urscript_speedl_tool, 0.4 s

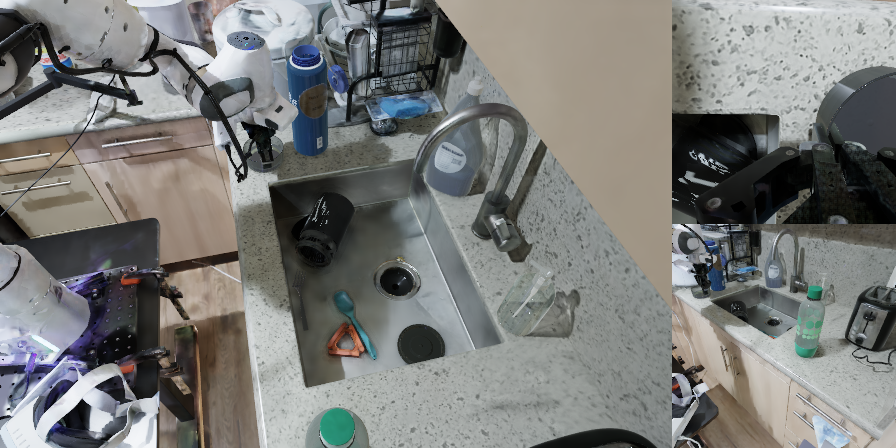R -173 784 812, -2 100 8, -26 -8 96, 5. Camera 822, 0 79 62, 100 0 0

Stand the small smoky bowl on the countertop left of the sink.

speedl(in_tool([-0.001, -0.002, 0.000, 0.00, 0.00, 0.00]), a=5)
rq_move(255)
